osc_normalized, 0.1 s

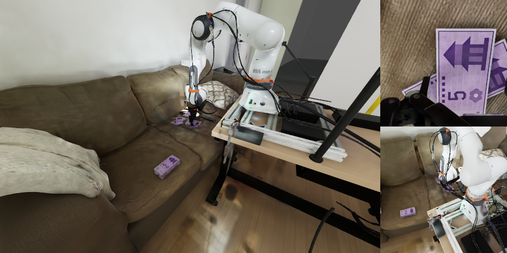R 420 -36 165, -8 -4 -100, -26 96 -2, 87. Camera -76 812 779, 44 -70 -56, -85 -53 0

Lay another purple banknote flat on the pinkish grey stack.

[0.002, 0.002, 0.002, 0.000, 0.000, 0.000, -1.00]
